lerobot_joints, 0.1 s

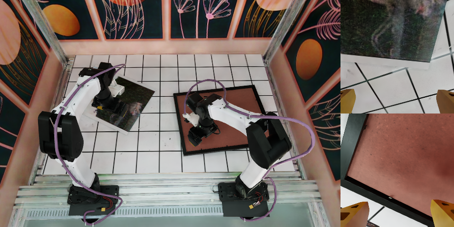R joints 35 97 64 -61 -5 -6, 218 -145 59, -10 2 -99, 63 -78 -8, 60. L joints -11 101 84 -70 0 11, 327 243 124, 5 -1 -100, -37 -93 -1, 78. Camera -165 1 948, 50 -1 -87, -2 -100 0
{"right_j1.pos": 35.3, "right_j2.pos": 96.5, "right_j3.pos": 63.7, "right_j4.pos": -61.4, "right_j5.pos": -4.8, "right_j6.pos": -6.0, "right_grip.pos": 65, "left_j1.pos": -10.5, "left_j2.pos": 100.6, "left_j3.pos": 84.2, "left_j4.pos": -70.4, "left_j5.pos": 0.4, "left_j6.pos": 10.9, "left_grip.pos": 84}

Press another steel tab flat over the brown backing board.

{"right_j1.pos": 37.2, "right_j2.pos": 93.5, "right_j3.pos": 62.5, "right_j4.pos": -60.8, "right_j5.pos": -5.3, "right_j6.pos": -18.7, "right_grip.pos": 65, "left_j1.pos": -10.5, "left_j2.pos": 100.6, "left_j3.pos": 84.2, "left_j4.pos": -70.4, "left_j5.pos": 0.4, "left_j6.pos": 10.9, "left_grip.pos": 86}
